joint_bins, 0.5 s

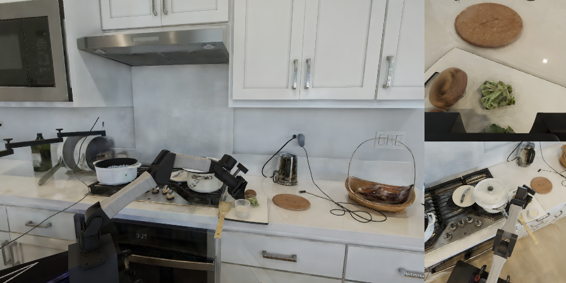R joints 0 152 137 -27 20 15, 652 -43 25, 69 -33 -64, -41 -91 3, 26. Camera -25 -814 497, 54 83 -17, 84 -54 1

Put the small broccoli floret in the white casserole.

128 129 131 125 128 127 72
